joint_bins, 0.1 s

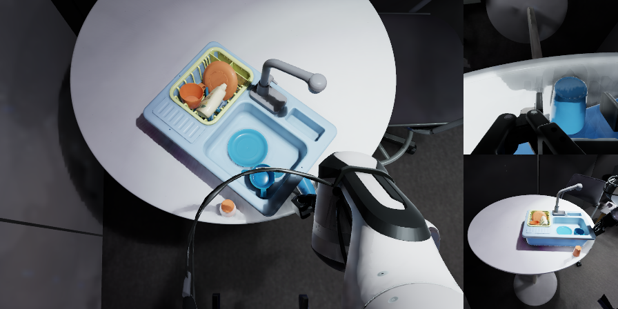R joints -23 26 6 -129 78 158 -113, 545 -135 22, 42 29 -86, -41 91 11, 62. Camera 392 44 821, 29 0 -96, 0 -100 0

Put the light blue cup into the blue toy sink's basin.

128 128 128 128 128 128 128 180
